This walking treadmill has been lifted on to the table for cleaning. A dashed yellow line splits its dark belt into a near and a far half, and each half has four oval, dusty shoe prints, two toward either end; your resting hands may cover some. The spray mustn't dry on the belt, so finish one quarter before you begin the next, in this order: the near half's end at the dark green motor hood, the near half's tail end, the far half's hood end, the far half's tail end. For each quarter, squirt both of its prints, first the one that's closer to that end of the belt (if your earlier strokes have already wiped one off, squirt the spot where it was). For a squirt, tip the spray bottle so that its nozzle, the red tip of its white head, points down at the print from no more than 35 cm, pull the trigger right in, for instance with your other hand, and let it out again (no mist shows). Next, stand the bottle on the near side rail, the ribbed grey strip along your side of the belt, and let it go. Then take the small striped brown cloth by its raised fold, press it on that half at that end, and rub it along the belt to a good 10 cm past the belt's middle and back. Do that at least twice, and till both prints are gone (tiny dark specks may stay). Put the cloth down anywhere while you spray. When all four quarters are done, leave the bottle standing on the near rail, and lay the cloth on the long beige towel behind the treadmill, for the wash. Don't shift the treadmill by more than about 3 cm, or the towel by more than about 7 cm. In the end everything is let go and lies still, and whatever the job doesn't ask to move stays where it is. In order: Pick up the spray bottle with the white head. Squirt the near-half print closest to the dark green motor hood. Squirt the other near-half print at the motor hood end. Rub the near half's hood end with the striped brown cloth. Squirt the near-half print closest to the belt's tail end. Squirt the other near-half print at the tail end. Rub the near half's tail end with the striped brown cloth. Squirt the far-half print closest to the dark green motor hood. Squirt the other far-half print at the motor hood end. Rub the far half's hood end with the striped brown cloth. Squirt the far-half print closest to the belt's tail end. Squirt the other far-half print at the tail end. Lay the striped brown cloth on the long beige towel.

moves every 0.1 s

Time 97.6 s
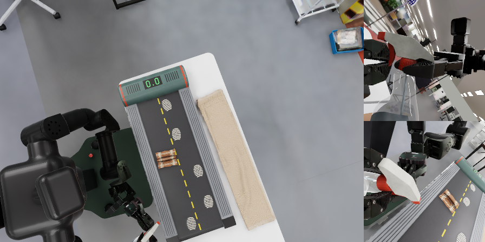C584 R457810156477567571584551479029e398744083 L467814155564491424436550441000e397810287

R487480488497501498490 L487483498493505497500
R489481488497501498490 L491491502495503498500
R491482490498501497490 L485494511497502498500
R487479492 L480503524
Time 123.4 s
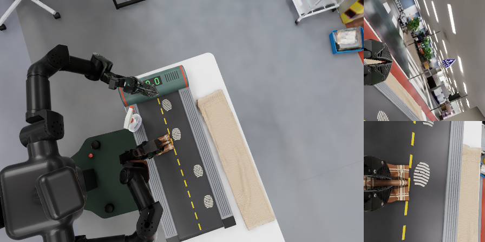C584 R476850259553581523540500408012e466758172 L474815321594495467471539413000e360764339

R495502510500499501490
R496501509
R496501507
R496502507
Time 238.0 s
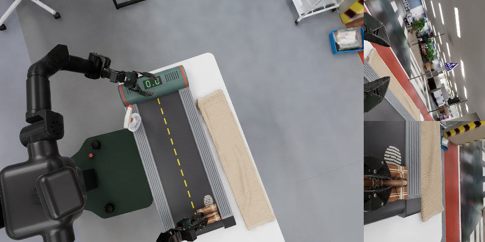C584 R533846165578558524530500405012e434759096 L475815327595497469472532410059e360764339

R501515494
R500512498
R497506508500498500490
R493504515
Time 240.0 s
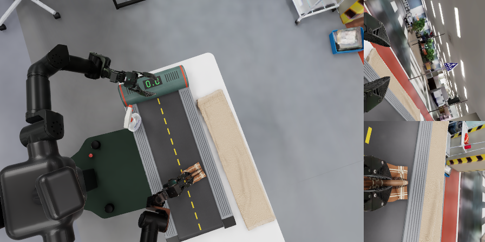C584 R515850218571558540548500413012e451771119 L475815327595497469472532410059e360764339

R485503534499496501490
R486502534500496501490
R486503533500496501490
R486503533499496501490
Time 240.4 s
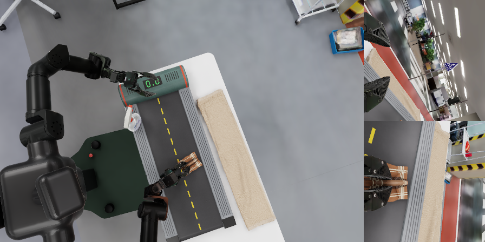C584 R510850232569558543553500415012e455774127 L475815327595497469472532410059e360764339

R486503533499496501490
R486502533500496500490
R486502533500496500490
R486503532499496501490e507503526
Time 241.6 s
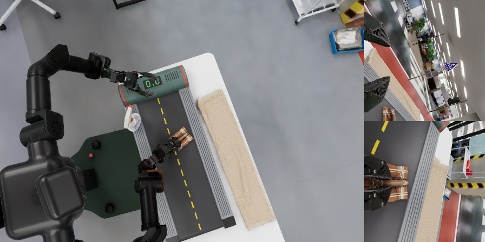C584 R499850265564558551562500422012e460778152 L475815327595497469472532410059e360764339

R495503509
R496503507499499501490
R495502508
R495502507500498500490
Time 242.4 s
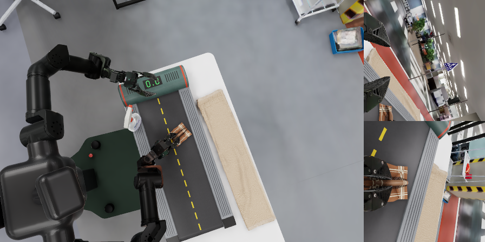C584 R497850270563558552564500423012e459779156 L475815327595497469472532410059e360764339

R498503500
R498502499
R498502499
R498502500
R498502500
R498502499
R498502499
R499501500
R499501500
hold
R504501485499501500490
R509502471499503500490
R514502464499504500490
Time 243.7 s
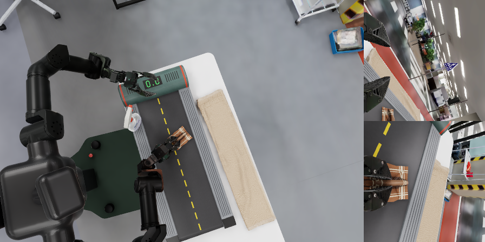C584 R498850264563559551563501422012e459778151 L475815327595497469472532410059e360764339

R515501464500504500490
R515501463500504500490
R515501463499504499490
R514501464499504499490
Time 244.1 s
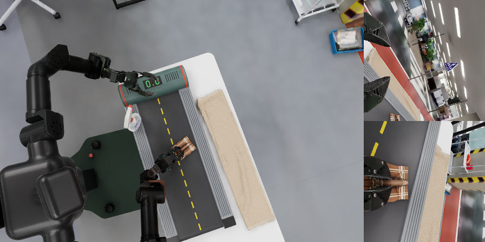C584 R503850250565558548559501419012e458776140 L475815327595497469472532410059e360764339

R514501463499504500490
R514501464499504500490
R515501464499505499490
R515501463500505499490
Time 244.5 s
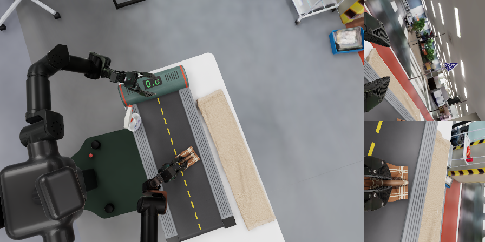C584 R508850236568558545555501416012e456774130 L475815327595497469472532410059e360764339

R514502463500504500490
R513502463499504500490
R514501463499504500490
R514501464499504500490
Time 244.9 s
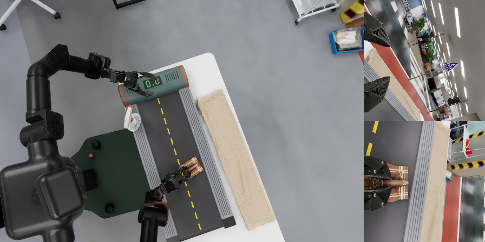C584 R513850223570559542551501414012e453771121 L475815327595497469472532410059e360764339

R514501462499505499490
R514501462499504499490
R513502463499504500490e494487483
R514501463499505500490e494487485
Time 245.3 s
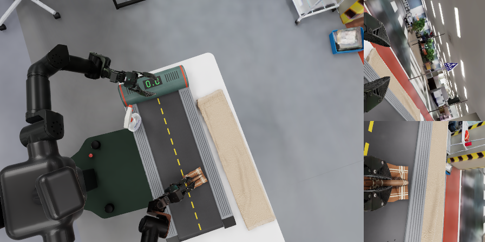C584 R517850209572558538546501411012e449767114 L475815327595497469472532410059e360764339

R514501462499504500490
R514501463499504500490
R515501462499505499490
R515501461499505499490
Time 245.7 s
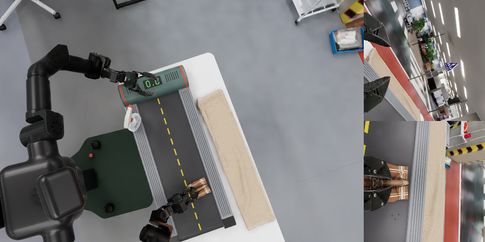C584 R522850195574558535542501409012e446763108 L475815327595497469472532410059e360764339

R515502461499505500490
R515502462499504500490
R516501461499504500490
R518501455498506499490
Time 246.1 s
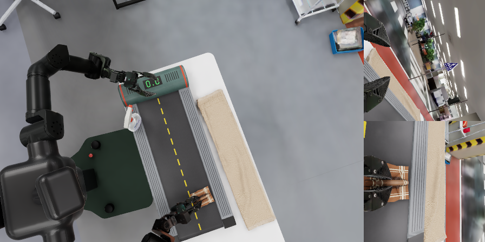C584 R527850183575558532538502408012e442761103 L475815327595497469472532410059e360764339

R519501453498507499490
R514501461499505500490
R514501461499505500490
R512501467499504499490
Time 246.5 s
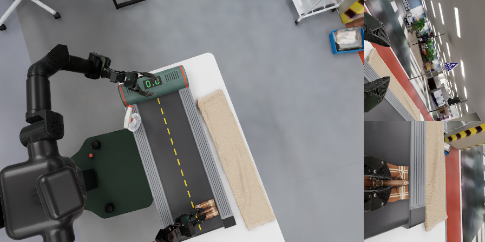C584 R532850168576558527533502405012e438758099 L475815327595497469472532410059e360764339

R509501475499503499490
R502501491
R498501505499500500490
R492501522499497500490
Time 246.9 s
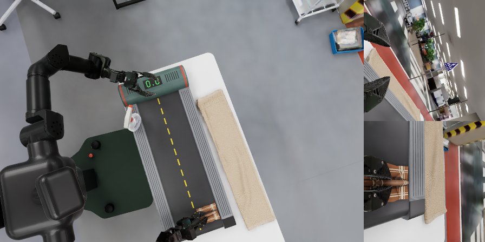C584 R533850166577558525531500405012e438758099 L475815327595497469472532410059e360764339

R487501535499496500490
R485501539500495501490
R485501537501495501490e513501511
R486500536500496500490e514501513
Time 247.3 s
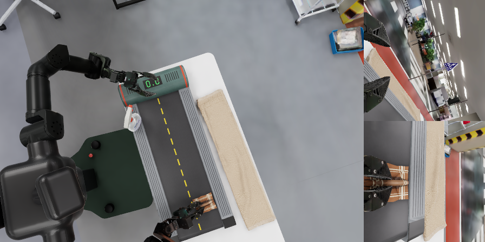C584 R528850180576558529535500406012e442760103 L475815327595497469472532410059e360764339

R486500537500495500490
R486500537500495500490
R486500536500496500490
R485501537500495500490
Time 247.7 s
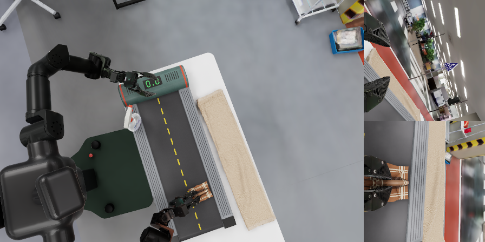C584 R523850194574558533540500408012e447762108 L475815327595497469472532410059e360764339

R486501536500495500490
R486500536500496500490
R486500536500496500490
R486500536500495500490
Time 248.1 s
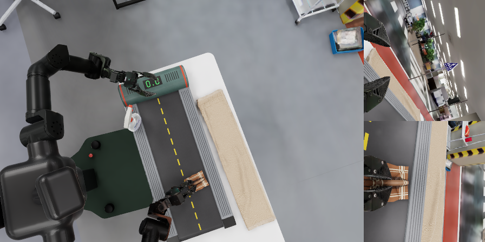C584 R518850208573558536545500411012e451765115 L475815327595497469472532410059e360764339

R486500536500495500490
R487500535500496500490
R488500534500496500490
R488500535500496500490
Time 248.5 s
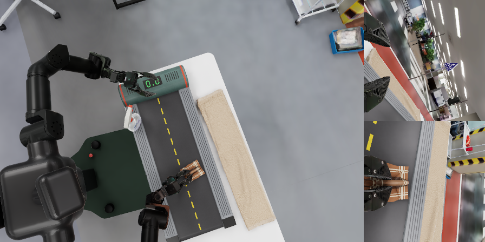C584 R513850222570559540550500413012e455767123 L475815327595497469472532410059e360764339

R488500534500497500490
R488500534500496500490
R488500535500496500490
R489500534500497500490
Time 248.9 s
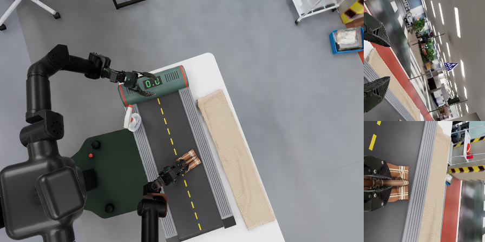C584 R508850236568559544554500416012e459770132 L475815327595497469472532410059e360764339

R488500534500496500490
R488500534500496500490e508502527
R489500533500497500490e507501527
R489499534500496500490
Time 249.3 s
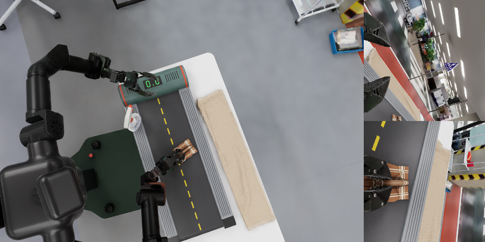C584 R503851250565559547558500419012e461772142 L475815327595497469472532410059e360764339

R489500533500496500490
R490499531500497499490
R494500520
R495500516500498500490
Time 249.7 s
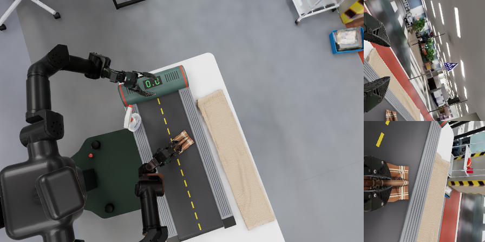C584 R500851260564559550561500421012e462773151 L475815327595497469472532410059e360764339

R496500516
R495499517500498500490
R496499513
R497500510
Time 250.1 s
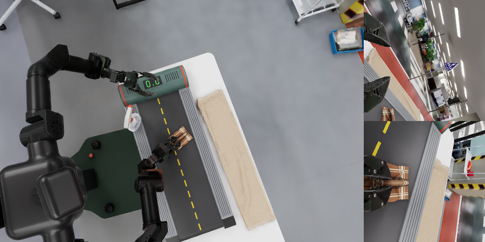C584 R498850266563559551563500422012e462774155 L475815327595497469472532410059e360764339

R497500509500499500490
R497500508
R498499508
R498499508500499500490
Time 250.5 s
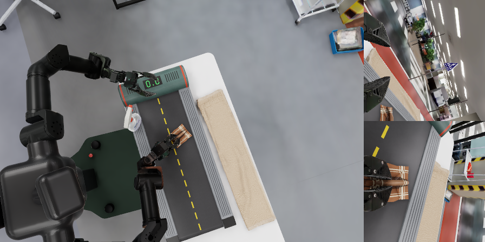C584 R497850269562559551564500423012e462774157 L475815327595497469472532410059e360764339

R498500507
R499500505
R499499502
R500499501
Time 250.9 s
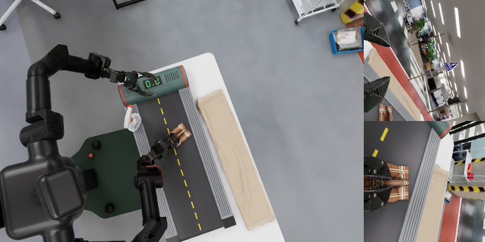C584 R497851270562559552564500423012e462774158 L475815327595497469472532410059e360764339

hold
R505500486500501500490
R510500472500503500490
R515501464500504499490
R515500465500504499490
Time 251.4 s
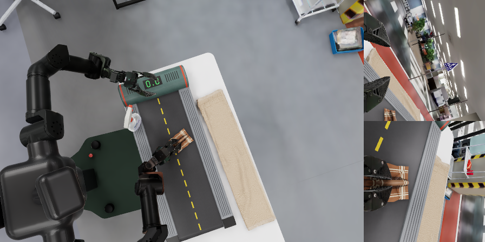C584 R499850260563559550562501421012e462773150 L475815327595497469472532410059e360764339

R514500464500504499490
R514500464500504499490
R514501464499504500490
R515500464499504500490
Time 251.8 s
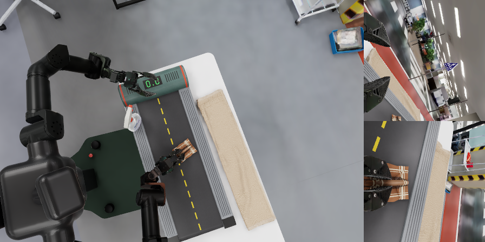C584 R504850246566559547558501418012e461771140 L475815327595497469472532410059e360764339

R515500464500504500490
R514500464500504499490
R514501463499504499490
R514501464499504500490
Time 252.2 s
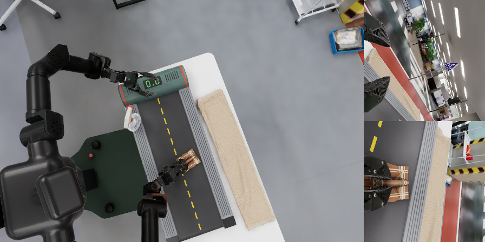C584 R508850234568558545554501416012e459769131 L475815327595497469472532410059e360764339

R515500463499505500490
R515500462500505500490
R514501464500504499490
R514501463499504499490
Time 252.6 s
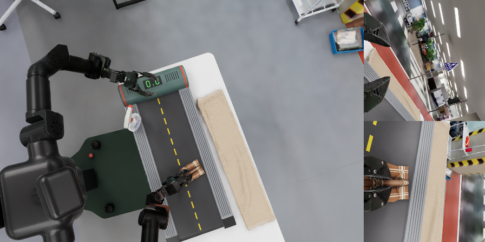C584 R514850219570558541549501413012e455766121 L475815327595497469472532410059e360764339

R513500463499504500490
R514500463499505500490
R514501463499504500490
R514501463500504499490
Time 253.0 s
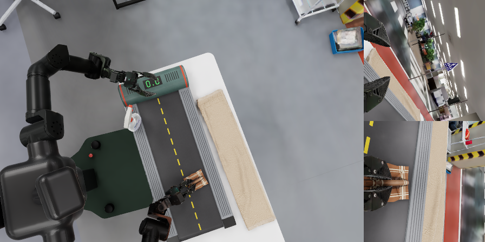C584 R518850205572559537545501411012e451763113 L475815327595497469472532410059e360764339

R515501462499505499490
R514501463499505500490
R515500462499504500490
R515501461499504499490
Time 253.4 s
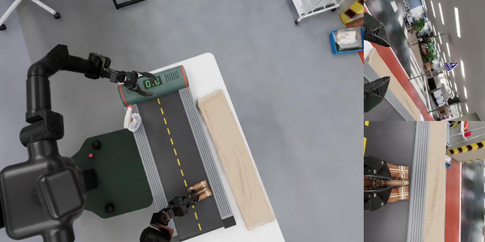C584 R523850192574559534541501409012e447760107 L475815327595497469472532410059e360764339

R515501461499505499490
R515501461499505500490e493491490
R515501462499505500490e493490491
R514500464499504499490
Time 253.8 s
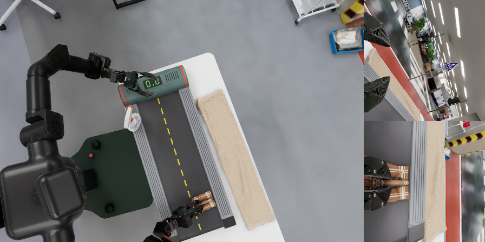C584 R528850179575558530536501407012e443757103 L475815327595497469472532410059e360764339

R511501469499504500490
R510501473499503500490
R508500478499502500490
R507501480498503499490
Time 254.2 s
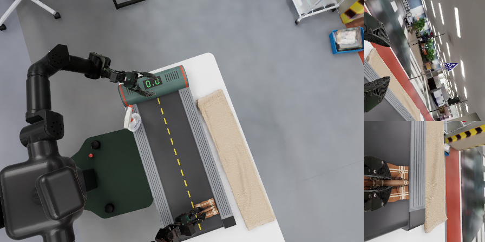C584 R531850170576559528533501406012e441756101 L475815327595497469472532410059e360764339

R506501485
R504501490
R503501489
R503500488
